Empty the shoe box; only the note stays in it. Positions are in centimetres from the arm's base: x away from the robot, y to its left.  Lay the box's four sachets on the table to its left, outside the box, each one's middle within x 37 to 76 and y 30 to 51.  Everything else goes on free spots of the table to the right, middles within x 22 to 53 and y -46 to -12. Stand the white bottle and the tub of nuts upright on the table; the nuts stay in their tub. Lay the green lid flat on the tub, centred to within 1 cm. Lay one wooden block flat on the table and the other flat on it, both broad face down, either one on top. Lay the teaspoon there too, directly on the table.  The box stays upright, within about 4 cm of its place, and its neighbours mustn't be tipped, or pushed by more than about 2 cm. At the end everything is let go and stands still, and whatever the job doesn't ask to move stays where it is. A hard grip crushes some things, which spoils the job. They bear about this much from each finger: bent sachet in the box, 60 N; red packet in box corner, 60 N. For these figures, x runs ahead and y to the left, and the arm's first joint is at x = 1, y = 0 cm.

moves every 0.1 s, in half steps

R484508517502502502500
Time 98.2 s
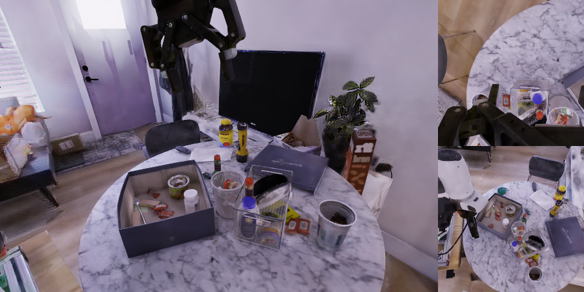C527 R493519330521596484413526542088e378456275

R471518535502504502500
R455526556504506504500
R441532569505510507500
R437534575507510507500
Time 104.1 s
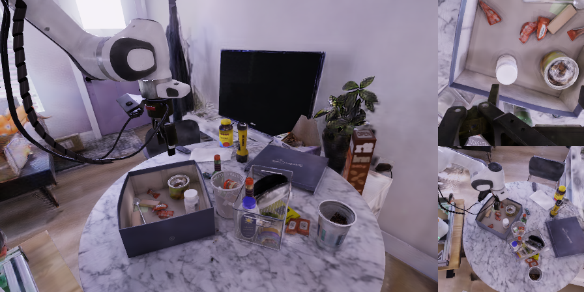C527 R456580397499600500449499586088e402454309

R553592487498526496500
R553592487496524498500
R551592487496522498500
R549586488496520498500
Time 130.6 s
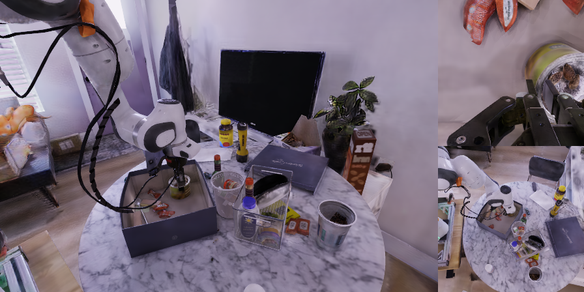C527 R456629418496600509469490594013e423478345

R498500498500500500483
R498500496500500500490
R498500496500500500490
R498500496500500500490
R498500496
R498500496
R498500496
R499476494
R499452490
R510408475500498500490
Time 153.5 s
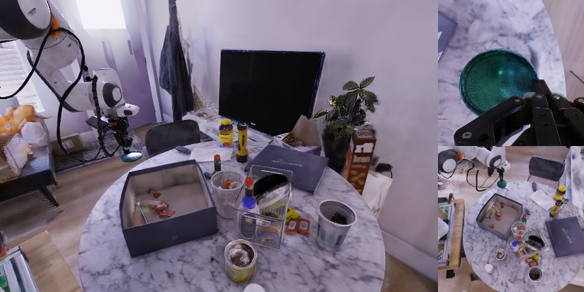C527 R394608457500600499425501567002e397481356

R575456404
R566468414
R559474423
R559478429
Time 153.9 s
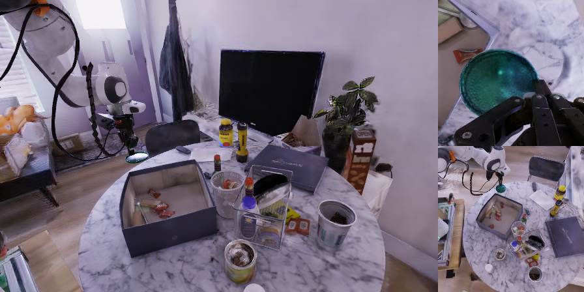C527 R405603444500600497425502567002e401472347

R558478435
R562480435506498501497
R566482436506500499497
R566484438506500499497
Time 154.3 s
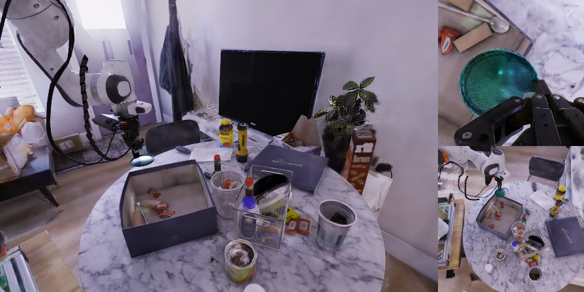C527 R414601433499600496425502566002e403467339

R568486438506500499497
R568488438508500499497
R568488442508500499497
R570490440508500499497
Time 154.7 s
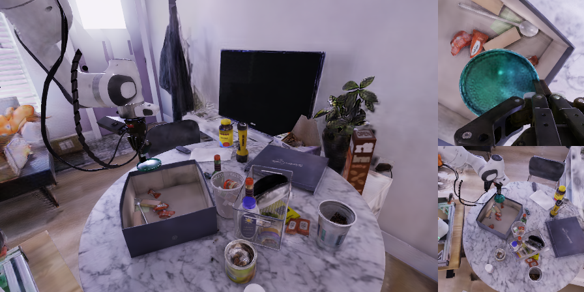C527 R424600422499600496425502566002e404463333

R570490440506500499497
R570490442506500499497
R571492444508500499497
R571494444508500497497
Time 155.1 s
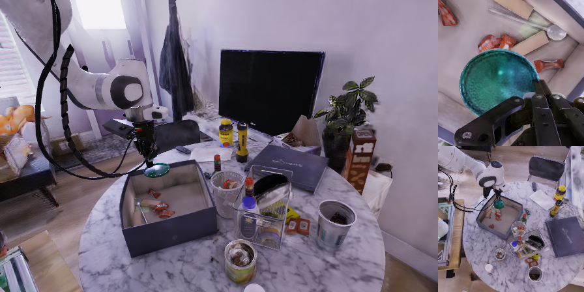C527 R434600412499600496425502566002e406460327

R571494444508500497497
R571496444506500497497
R571496444506500497497
R571496446506500497497
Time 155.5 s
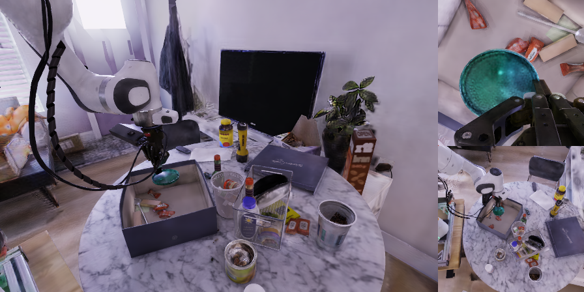C527 R444600401499600496425502566002e407459322

R573498446508500497497
R575500447508500497497
R575500447508500497497
R575502447506500497497
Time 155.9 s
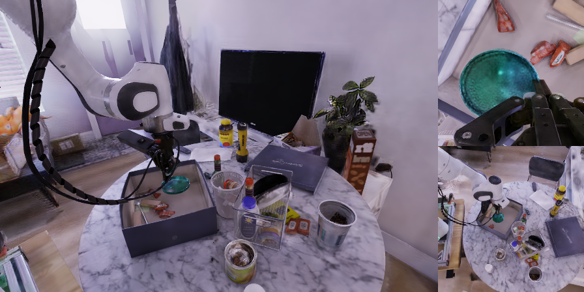C527 R454601391498600496425501566002e408458319

R577502447506500497497
R575502449506498497497
R577504449506498497497
R579506447507500495497
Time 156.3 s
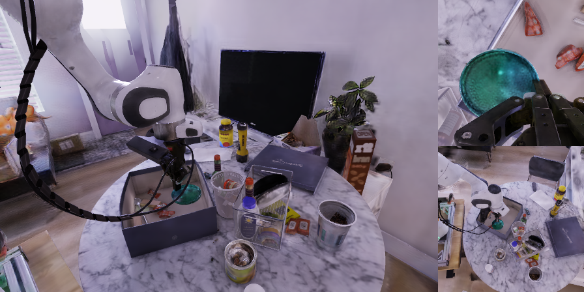C527 R464602381497600497425500566002e410457316

R579508449507500495497
R579510449507500495497
R581512447505500494497
R583514449505500494497
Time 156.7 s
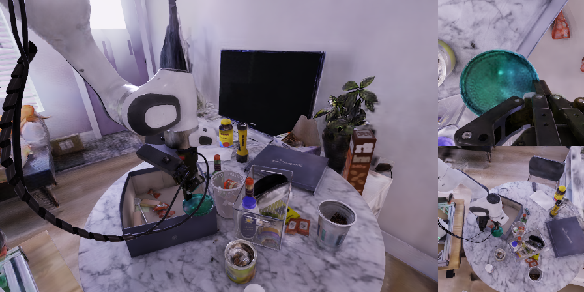C527 R473603371497600497425500566002e412457314

R585520450505500494497
R587526450505500494497
R587530450503498494497
R589536450503498494497
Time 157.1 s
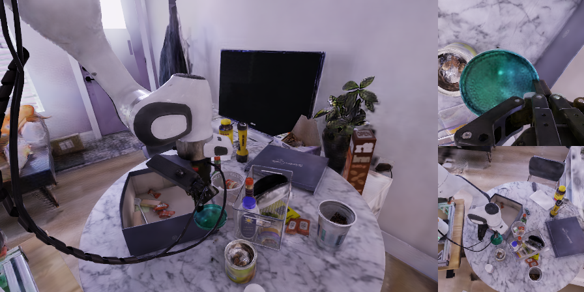C527 R482606361497600498425499566002e416458314

R593538452501500494497
R595540454501500494497
R589550466501500494497
R580558477501498494497
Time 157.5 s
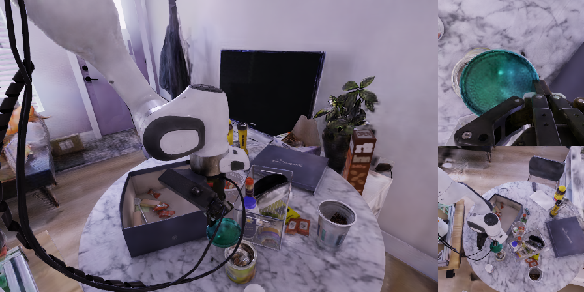C527 R490610352497600499425498566002e421460315

R572560486501498494497
R563558494501498494497
R556550499501500492497
R552542503501500492497
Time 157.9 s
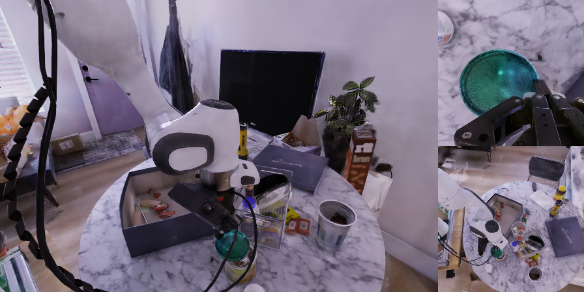C527 R495617349497600498425499566002e427464319

R545530508501500492497
R539526514501500494497
R535526517503500494497
R532526519503498494497
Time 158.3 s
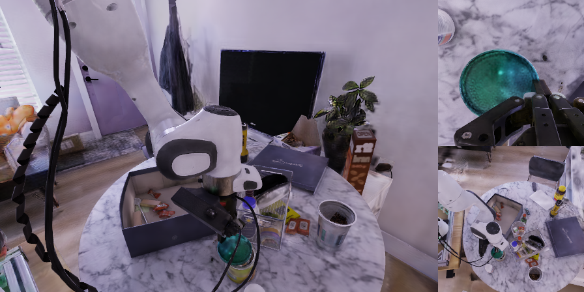C527 R496619349497600498425499566002e429466320

R533526517503498494497
R533524515501500492497
R533522513501500492497
R531520515501500492497
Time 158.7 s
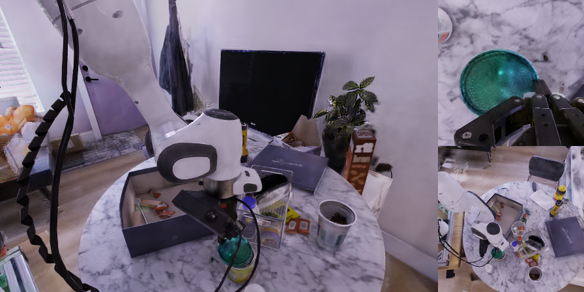C527 R496621349497600498425499566002e430467321

R531518515501500494497
R531516515503500494497
R531514515503500494497
R531512513503500494497
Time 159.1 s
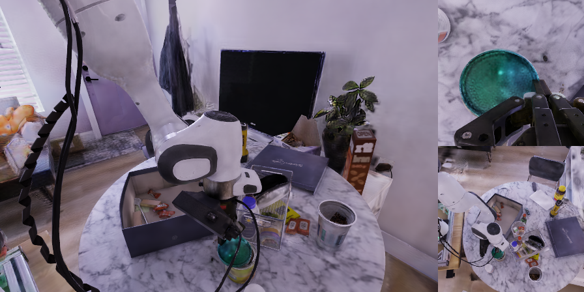C527 R496622349496600498425498566002e431467322

R531510513501500492497
R531510513501500492497
R525510510
R517510508
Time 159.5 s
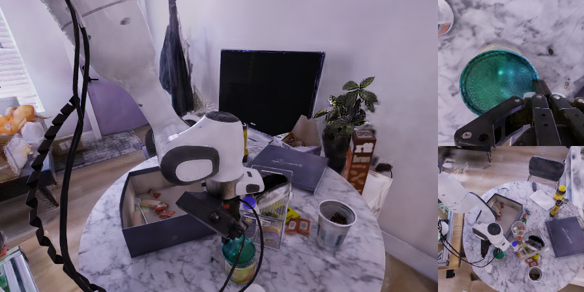C527 R499623350499600499424500566002e432468323

R510506505
R504502502
hold
R498496500
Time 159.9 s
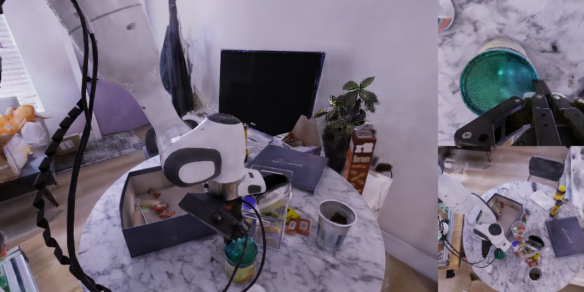C527 R500624351500600499424501565002e433469323

R496496498
R496496498
R496496498
R496496498
R496496498
R496496498
R496496498
R496496498
R496496498
R496496498
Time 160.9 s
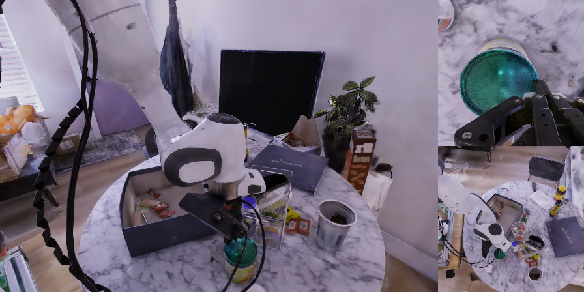C527 R500624351500600499425501566002e433469323

R496496498
R498496500
hold
hold
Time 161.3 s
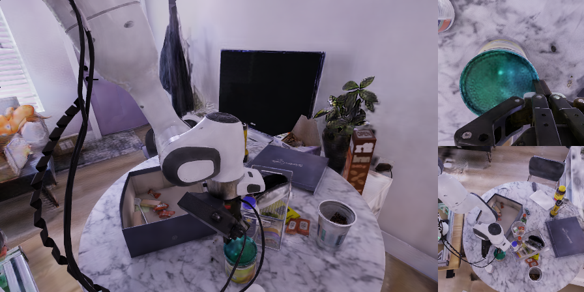C527 R500623351500600499425501566002e433469323

hold
hold
hold
R500500500500500502514
R500500500500500502509
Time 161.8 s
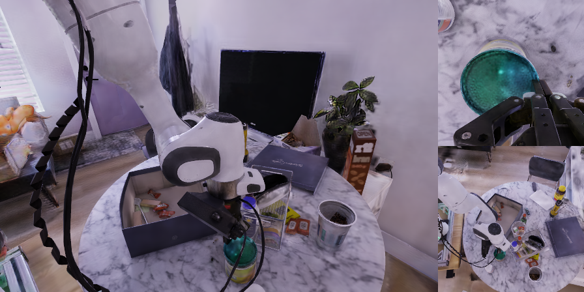C527 R500623351500600499425501566008e433469323

R500498500500500502507
hold
R500474500
R500452500
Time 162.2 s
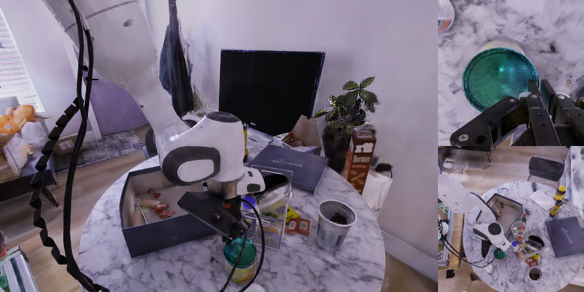C527 R500622351500600499425501566011e432468322

R474424524500508500538
R445402547500518500538
R420414561500524500535
R408432566502526500526
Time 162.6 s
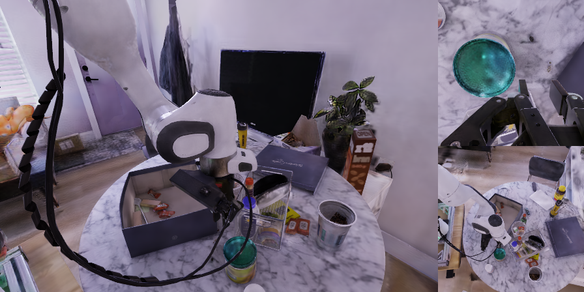C527 R494611358500600499430501572036e424463319

R408458558500528502517
R415476550500530502508
R421486549498532502500
R423490551500534500500
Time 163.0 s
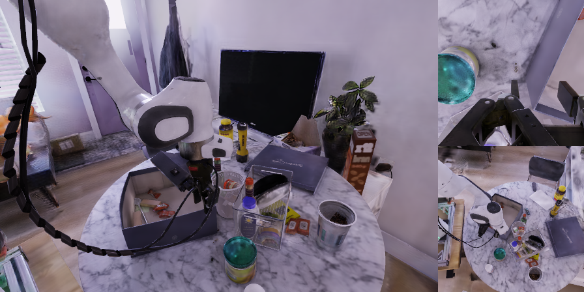C527 R482607367500600499442500581049e416459317

R423494555500536500500
R422494557500536500500
R422498559500536500500
R422500561500536500500
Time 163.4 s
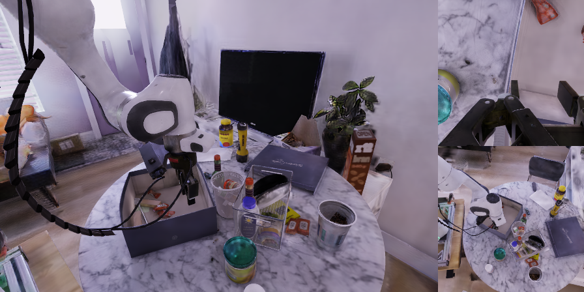C527 R470606376500600499458501591049e413458318

R422504559500538500500
R424506559500538500500
R424510559500538500500
R426512562500536500500
